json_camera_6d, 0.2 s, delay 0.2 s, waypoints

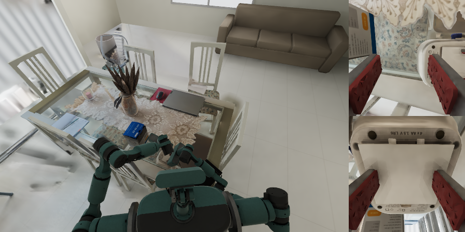R -35 304 1137, -44 43 79, -38 71 -60, 46. L -105 198 1084, -16 30 94, 88 47 0, 40. Camera 1130, -3 -65 -76
{"right": {"position": [-0.035, 0.304, 1.137], "rotation": [0.813, 0.562, 0.154, -0.377, 0.709, -0.596], "gripper": 0.046}, "left": {"position": [-0.105, 0.198, 1.084], "rotation": [0.438, -0.831, 0.343, 0.884, 0.467, 0.002], "gripper": 0.040}}

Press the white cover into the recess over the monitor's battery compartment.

{"right": {"position": [-0.039, 0.303, 1.136], "rotation": [0.814, 0.561, 0.149, -0.379, 0.708, -0.596], "gripper": 0.045}, "left": {"position": [-0.103, 0.201, 1.085], "rotation": [0.444, -0.828, 0.343, 0.882, 0.472, -0.001], "gripper": 0.040}}
